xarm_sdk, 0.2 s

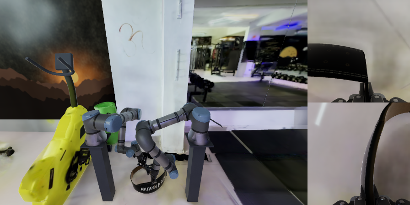R 38 -24 126, -18 22 -96, 95 30 -11, 13. L 265 71 70, -21 -35 -91, 73 -67 9, 7. Camera -740 -78 1212, 94 2 -34, 2 -100 -2
right.set_servo_cartesian([38.4, -24.2, 125.6, -173.6, -15.4, 106.0])
right.set_gripper_position(121)
left.set_servo_cartesian([264.8, 70.7, 69.9, 174.1, 23.5, 45.0])
left.set_gripper_position(71)

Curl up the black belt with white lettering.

right.set_servo_cartesian([44.7, -28.2, 126.5, -173.4, -16.0, 112.4])
right.set_gripper_position(4)
left.set_servo_cartesian([246.7, 81.9, 69.8, 174.1, 23.5, 40.6])
left.set_gripper_position(1)
